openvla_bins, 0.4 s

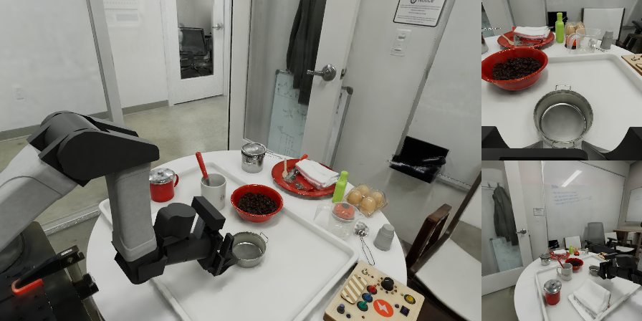R -32 233 693, 73 7 68, 60 42 -69, 52. Camera 590, 4 -87 -49

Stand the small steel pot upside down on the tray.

128 128 128 128 128 128 0
